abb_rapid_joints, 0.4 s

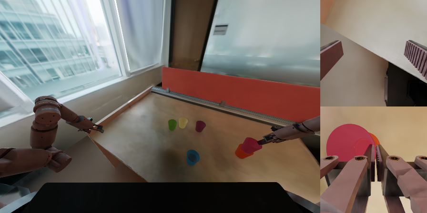R joints -23 -22 7 -104 113 60 2, 352 -610 172, 22 13 -97, -2 -99 -14, 2. L joints -112 -74 101 -141 -31 136 -51, 439 437 161, 29 -2 -96, 1 -100 2, 81. Torso joints 54. Base. Camera 56 2 675, 79 0 -61, 0 -100 0
T_ROB_R: MoveAbsJ [-23.0,-21.6,6.6,-103.5,112.5,60.1,1.7], vmax, fine, tool0;
T_ROB_R: g_MoveTo 2.4;
T_ROB_L: MoveAbsJ [-111.9,-74.3,100.6,-141.1,-31.2,135.6,-50.5], vmax, fine, tool0;
T_ROB_L: g_MoveTo 81.4;
Set_torso [54.1];
Set_base [0.0,0.0,0.0];

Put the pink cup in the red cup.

T_ROB_R: MoveAbsJ [-24.1,-19.4,3.8,-103.2,111.2,56.2,1.7], vmax, fine, tool0;
T_ROB_R: g_MoveTo 0.0;
